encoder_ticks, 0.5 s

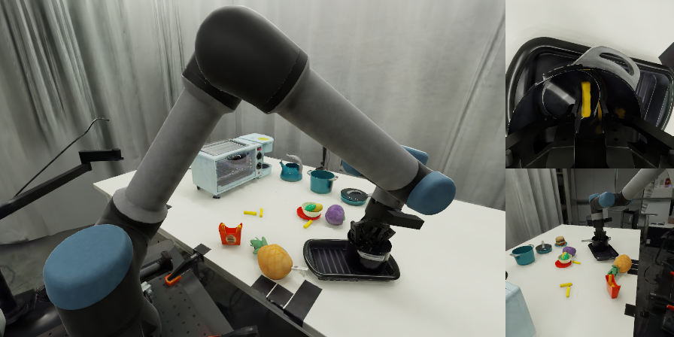R joints -208 -54 89 -109 -90 90, 590 -167 58, -24 13 -96, -84 47 27, 22. Camera 30 -385 509, 57 74 -36, 79 -62 -1
-324,1429,3065,808,1026,3077,22

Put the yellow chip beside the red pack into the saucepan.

-315,1375,3017,899,1011,3029,21
